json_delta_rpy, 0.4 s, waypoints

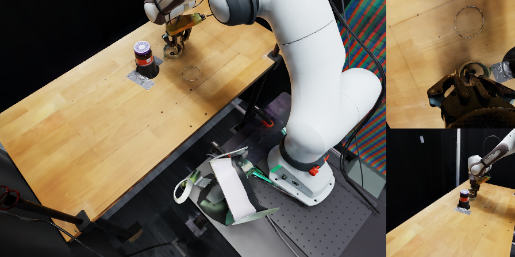R 661 -71 22, -14 -6 -99, 23 97 -9, 24. Camera -18 439 851, 35 -30 -89, -65 -76 0

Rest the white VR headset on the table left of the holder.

{"arm": {"position": {"x": -13.3, "y": 4.7, "z": 55.6}, "rotation": {"roll": 0.0, "pitch": -0.1, "yaw": 0.0}}}
